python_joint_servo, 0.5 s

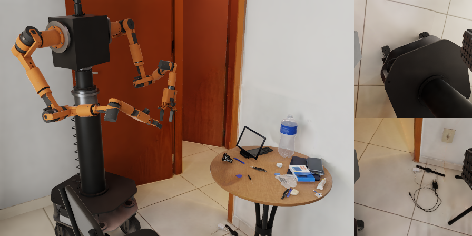R joints 130 -86 -93 -62 57 87 -73, 528 -56 198, 17 79 -59, 98 -20 0, 73. L joints -105 -89 121 -105 -26 104 -25, 443 185 127, 3 -35 -94, -26 -91 33, 72. Torso joints 60. Base. Camera 1522 -1575 898, -46 82 -34, 87 49 0
right.servo_j([2.267, -1.501, -1.620, -1.083, 1.001, 1.519, -1.278])
right.gripper.move(0.073)
left.servo_j([-1.840, -1.552, 2.105, -1.830, -0.457, 1.809, -0.436])
left.gripper.move(0.072)
torso.move(0.060)
base.move(0.000, 0.000, 0.000)

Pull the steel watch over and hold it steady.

base.move(0.023, 0.008, -0.017)
